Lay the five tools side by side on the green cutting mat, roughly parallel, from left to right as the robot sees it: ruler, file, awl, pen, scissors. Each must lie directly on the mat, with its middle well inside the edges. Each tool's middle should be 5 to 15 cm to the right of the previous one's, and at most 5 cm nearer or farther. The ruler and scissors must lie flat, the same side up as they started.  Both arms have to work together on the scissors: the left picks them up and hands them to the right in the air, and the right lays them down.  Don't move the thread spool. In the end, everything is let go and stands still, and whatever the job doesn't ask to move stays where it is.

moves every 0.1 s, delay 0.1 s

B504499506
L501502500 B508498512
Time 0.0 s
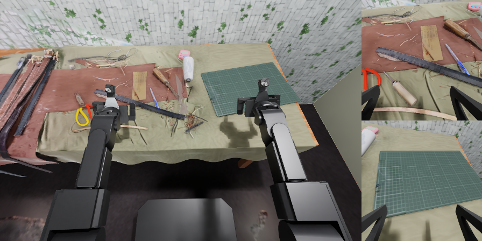C560 R571632351508552585599485500099e578609234 L435635346489556582599513504099e432609229

L501503500 B512497516
L501503499 B514496519
L500503499 B516495520
L501503499 B516495520
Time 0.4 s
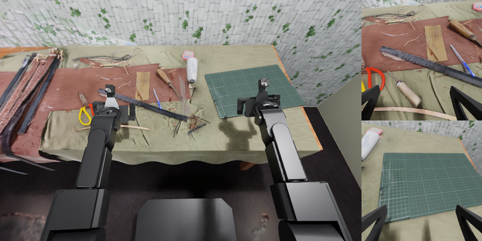C561 R572633347508552585599485500099e580610229 L437636342489556582599513504099e434610225

L500502500 B516495520
B516495520
B516495520
B516495520
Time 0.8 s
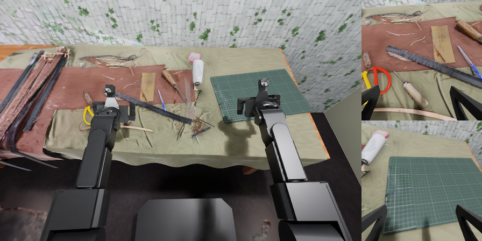C560 R570626351508552585599485500099e578602233 L434629345489556582599513504099e432603228

B516495520
B516495519
B516495519
B515495520
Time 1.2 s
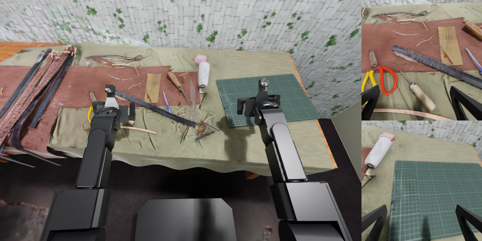C560 R570629353506552585599485502099e580606236 L435632345488556582599513506099e434606228

B515495520
B515495520
B516495520
B516495520
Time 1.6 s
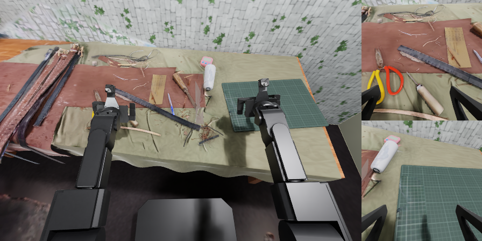C560 R573632352508552585599485499099e580609234 L437635347490556582599513503099e434609230

B516495519
B516495519
B516495520
B516495520
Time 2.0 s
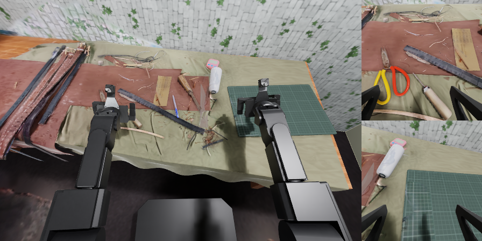C560 R572630353508552585599485499099e579606235 L437633348490556582599513503099e434607231

B516495520
B515495520
B515495520
B515495520
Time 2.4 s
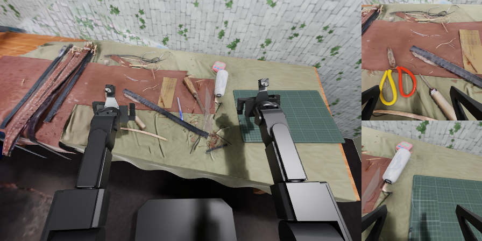C560 R571632354508552585599485500099e579609236 L435635348489556582599513504099e433609231

B515495520
B516495519
B516495519
B516495519
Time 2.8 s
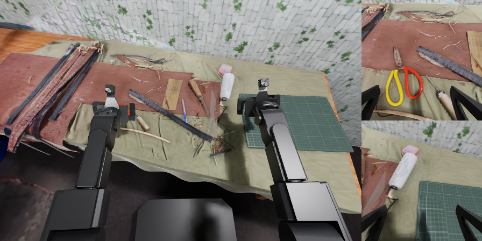C560 R571630354508553585599485500099e579607237 L435633349489556582599513504099e433607232

B516495520
B516495520
B515495520
B515495520
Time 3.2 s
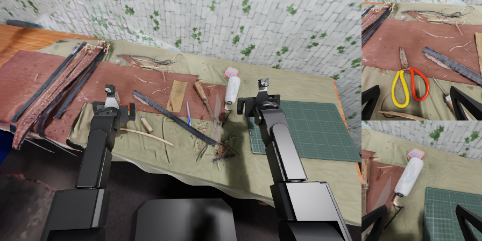C560 R572630355507553585599485501099e581606237 L437633348489556582599513505099e435607231

B515495520
B516495520
B516495519
B516496519
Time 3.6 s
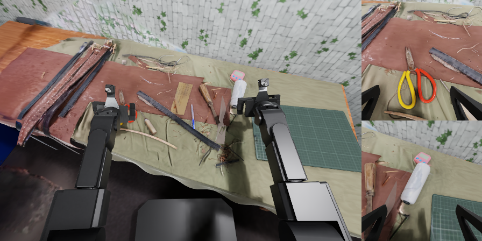C560 R571633350508553585599485499099e578610232 L436636346490556582599513503099e432610229

B516496520
B516496520
B516497520
B516497520
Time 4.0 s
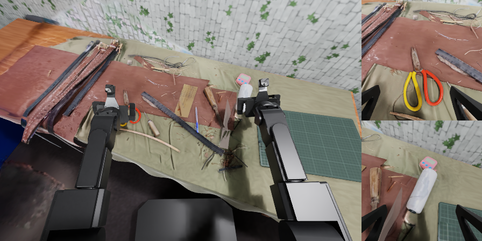C560 R573629353508553585599485500099e582605235 L438632347489556582599513504099e436606230

B516497519
B516497519
B516497519
B516497519
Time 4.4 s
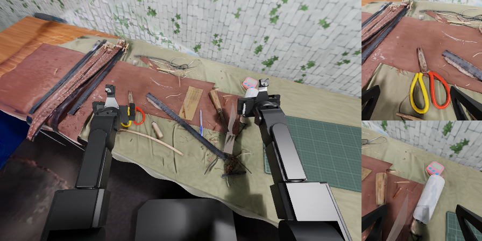C560 R575634349508553585599485499099e582611231 L440638344490556582599513503099e437611227

B516497520
B516497520
B516497520
B517497520
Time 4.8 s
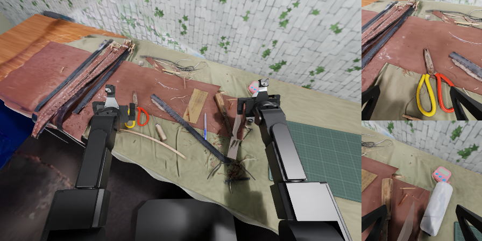C560 R574628354507553585599485501099e583604237 L439631348488556582599513505099e438605231

B517496520
B517496520
B516496520
B512498514
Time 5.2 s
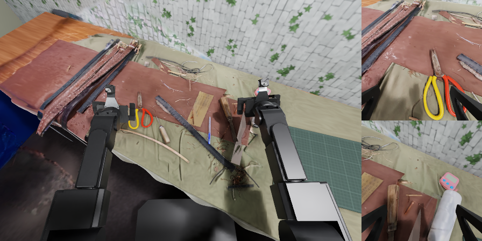C560 R571631352508553585599485500099e579608234 L436635346489556582599513504099e434608229

B508499508
hold
hold
hold
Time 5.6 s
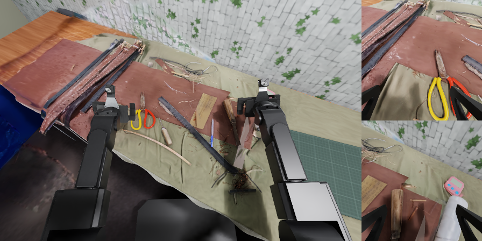C560 R574630352508553585599485500099e581607235 L438634347489556582599513504099e436608230

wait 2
R499500501e501500501
R496496503501500502500e504499504
R492491507502500505500e507497507
R488485511503500506500e512495512
R487478515504500508500e517493518
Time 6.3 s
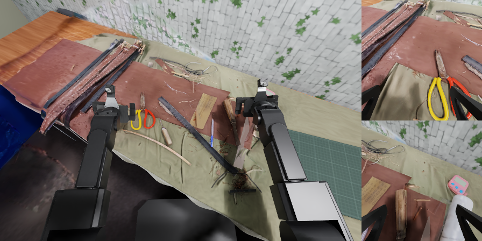C560 R572630353506553585600491498099e583606236 L438634347489556582599513504099e436608230

R481476515504499509500e520491520
R479480512502499510500e521489522
R475485508499498511500e522487523
R476490504496499511500e523485524
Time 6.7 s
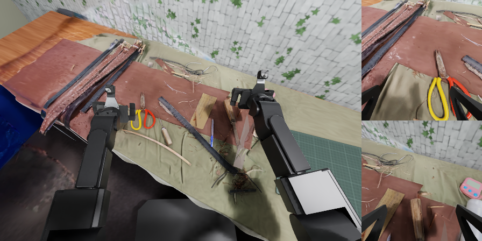C560 R564625356499553585600508496099e590603243 L438634347489556582599513504099e436608230

R476496499493499511500e524483525
R477503492490498510500e525481524
R479511484486499509500e525479524
R484518477483500506500e524478523
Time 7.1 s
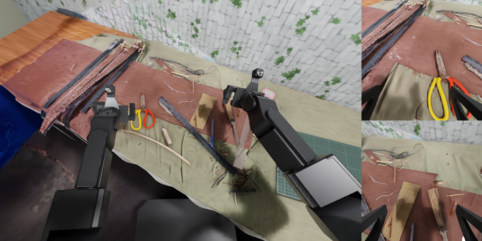C560 R556628353489564576596526492099e599596252 L438634347489556582599513504099e436608230

R488522471481500504500e522478522
R494525463478500503500e521478519
R501527457477501500500e520477517
R508526453477502498500e519478515
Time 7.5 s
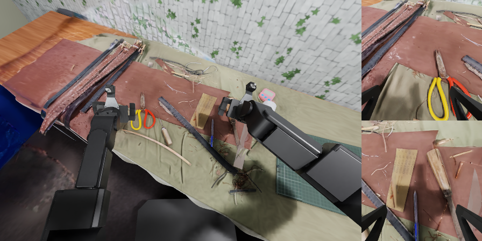C560 R552640338486585551594528479099e607588260 L438634347489556582599513504099e436608230

R512524451477502496500e517479514
R517519451479502495500e516480512
R518515454481502495500e514482510
R520510458483502494500e512484508
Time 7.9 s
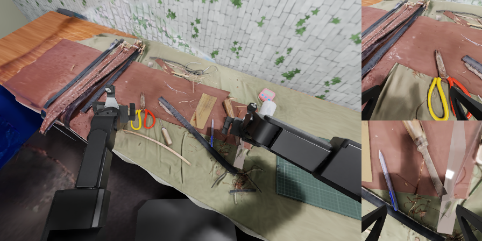C560 R557651317492598520593514467099e613581264 L438634347489556582599513504099e436608230

R517506466486502495500e509487507
R512502475490501496500e506490505
R508500487495500497500e504494503
R502498496e502497502
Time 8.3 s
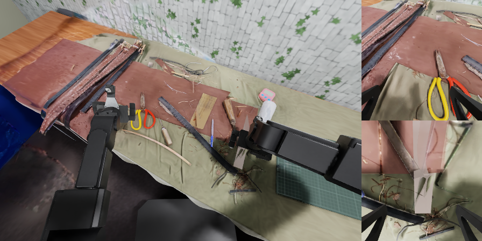C560 R564654304500600501593501462099e616576266 L438634347489556582599513504099e436608230

R500497500
R501497502
R501498502
R501498502
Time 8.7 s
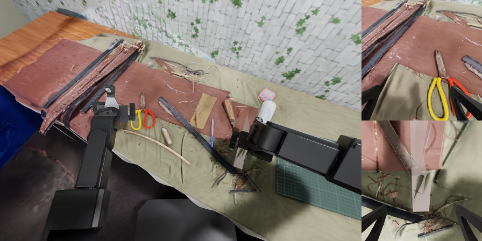C560 R564654303500600501593500462099e616576266 L438634347489556582599513504099e436608230

hold
hold
hold
hold
R500503501499501500460
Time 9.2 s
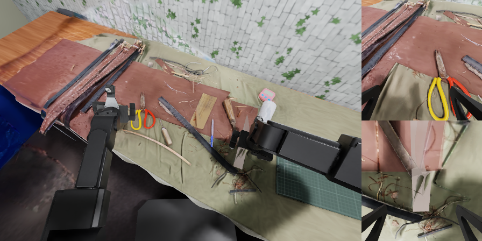C560 R564654303500600501593500463099e617576267 L438634347489556582599513504099e436608230

R501506502499501500460
R501507503500500500472
R503509503500501500493
R503510502
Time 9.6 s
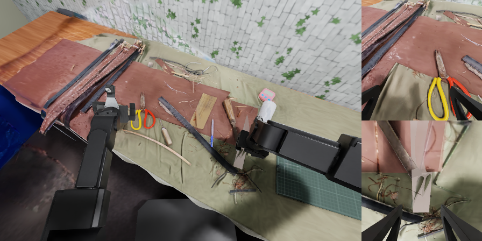C560 R564654304499600500593501463055e617576267 L438634347489556582599513504099e436608230

R503510500
R501511500
R499512500
R499511500
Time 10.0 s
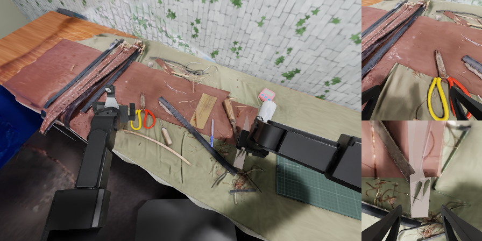C560 R566656305500600501593501463056e616576267 L438634347489556582599513504099e436608230

R499512498
R499513498
R499513496
R498513495
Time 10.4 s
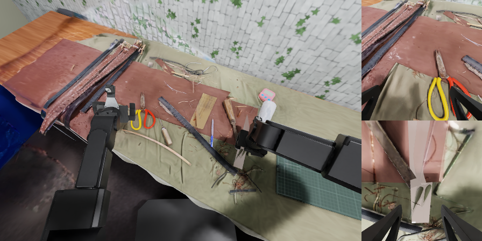C560 R566658306500600501593501463056e615576267 L438634347489556582599513504099e436608230

R499514495
R499514495
R499514495
R499513496
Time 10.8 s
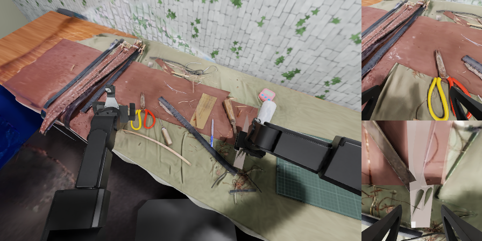C560 R566661306500600501593501463056e614578267 L438634347489556582599513504099e436608230

R499513496
R499513495
R499513495
R499513495
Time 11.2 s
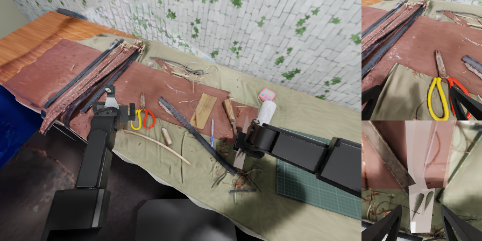C560 R566663306500600501593501463056e614579267 L438634347489556582599513504099e436608230

R499513496
R499513495
R499513495
R499513495
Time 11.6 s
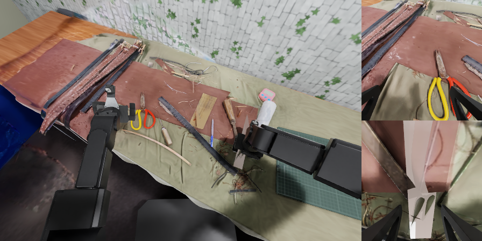C560 R565666306499600501593501462056e613579267 L438634347489556582599513504099e436608230

R500500500500500500500
hold
R500500500
R499501498
R498505498
R499509499
R500509499
R502507499
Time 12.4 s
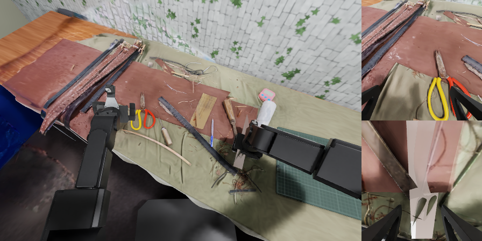C560 R565666306498600501593502463057e613580266 L438634347489556582599513504099e436608230

R502507499500501499460
R502507499500501499460
R499505498500500500460
R500505497500500500466
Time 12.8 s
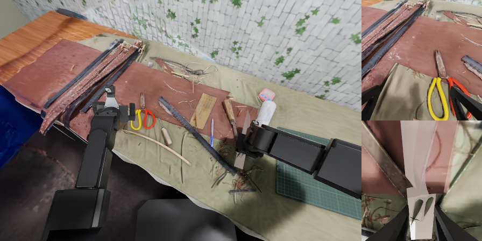C560 R566666306499600501593501462035e613579266 L438634347489556582599513504099e436608230

R500504498500500500466
R499504498500500500466
R498496499500499500490
R498488499500498500490
R497471499500496500490
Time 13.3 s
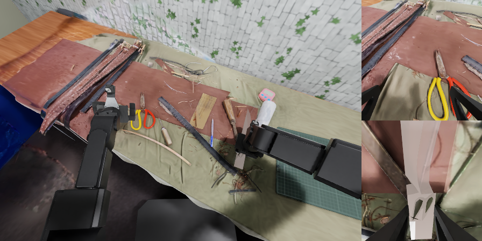C560 R565665306499600500593501463035e613579267 L438634347489556582599513504099e436608230

R498455504501495500490
R497454507503496501490
R495461504503497501490
R495481499
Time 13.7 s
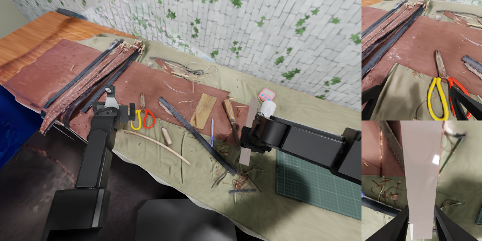C560 R566650306500600500594500466035e618572269 L438634347489556582599513504099e436608230

R496494501
hold
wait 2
R506489497
R511478493500502500490
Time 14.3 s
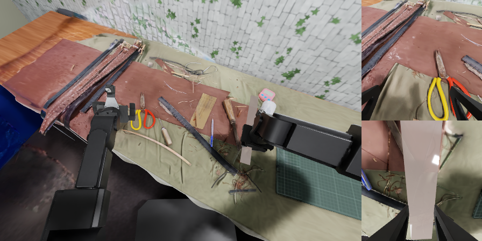C560 R565646305499600500594501467035e620570269 L438634347489556582599513504099e436608230

R520482489
R522494487501503501490
R525505482500504501490
R525512475498504501490
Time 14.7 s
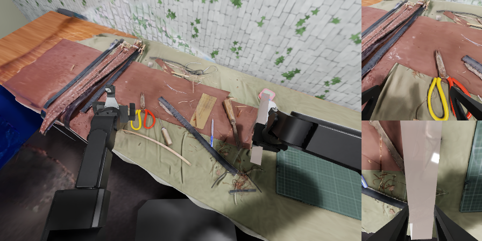C560 R573641303500600503593501464035e626565265 L438634347489556582599513504099e436608230

R527511476498505500490
R526508480499505500490
R525509479499504500490
R526509478499504500490
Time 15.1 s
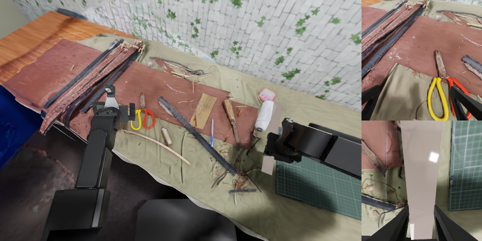C560 R583644295500600502591501459035e632563254 L438634347489556582599513504099e436608230

R527510478498504500490
R529510479499505500490
R530511479499505499490
R532513478498505498490
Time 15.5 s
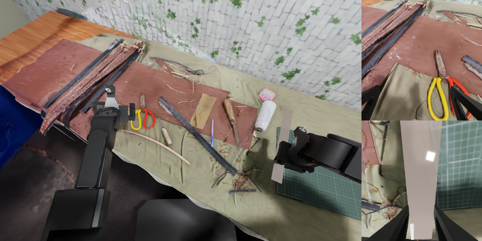C560 R592647289498600502590503456035e637560246 L438634347489556582599513504099e436608230

R531515479498505498490
R531516480498505499490
R526521482498505499490
R523523487498504497490
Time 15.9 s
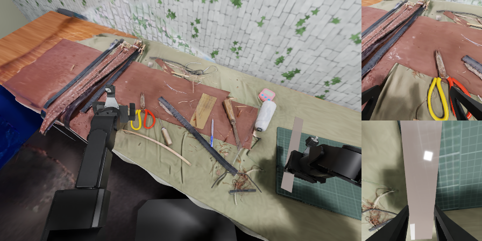C560 R603653282498600502588502452035e640557239 L438634347489556582599513504099e436608230

R515520490498503499490
R508519493
R503519493
R500518495
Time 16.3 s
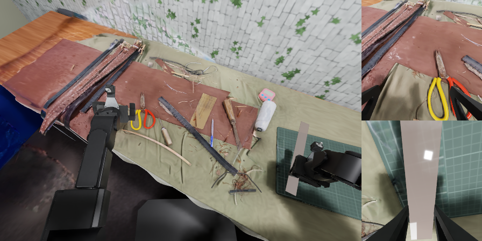C560 R607657281499600502587501450035e640557238 L438634347489556582599513504099e436608230

R501515494
R502514494
R502511495
R501511495
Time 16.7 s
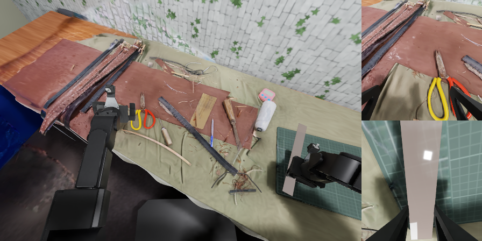C560 R607661281499600501586502449035e639560238 L438634347489556582599513504099e436608230

R501512495
R502513495
R502510495
R502507495
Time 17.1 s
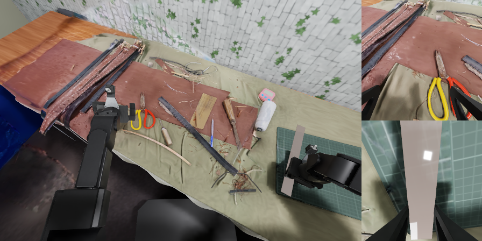C560 R606663281499600501586502449035e638561238 L438634347489556582599513504099e436608230

R501505496
R501505496
R500505496499500499518
R501503496500500499518
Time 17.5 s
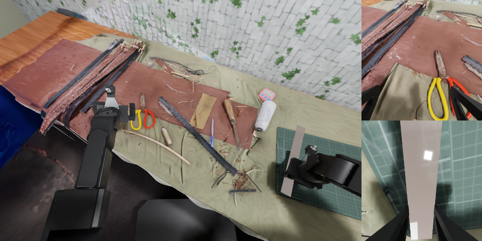C560 R607664280499600501586501449035e638562238 L438634347489556582599513504099e436608230

R500502498500500500517
hold
hold
hold
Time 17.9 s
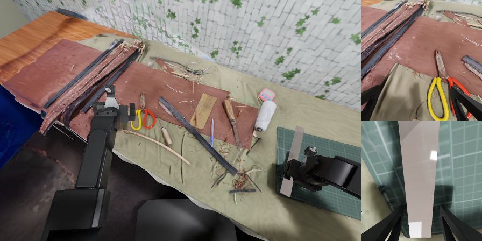C560 R607665279500600501586501450052e638562238 L438634347489556582599513504099e436608230

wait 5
R497482506
R494464510500499500500
R480453529502495502500
R473452546504493502500
R471466545505492502500
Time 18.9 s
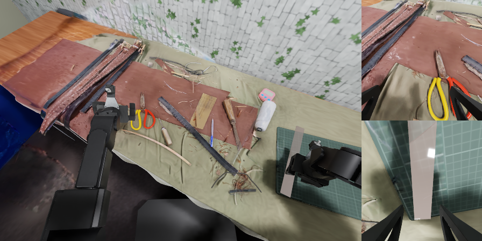C560 R605653284502600498587497450052e639558241 L438634347489556582599513504099e436608230

R471481531502492503500
R475491525500492502500
R477493529501492501500
R480496531501493500500
